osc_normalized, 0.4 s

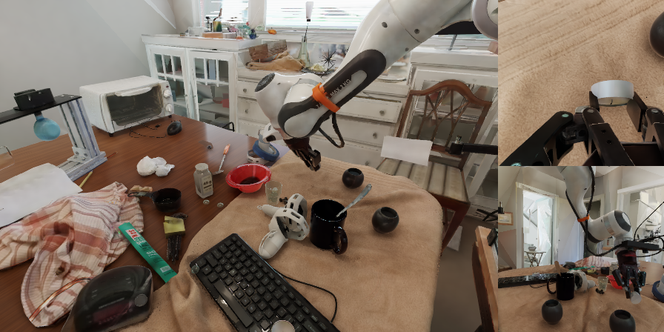R 597 -213 56, -33 -42 -85, -87 49 10, 34. Camera 382 544 503, 45 -73 -51, -85 -52 0

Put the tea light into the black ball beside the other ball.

[-0.255, 0.124, 0.081, 0.286, -0.063, -0.001, 1.00]
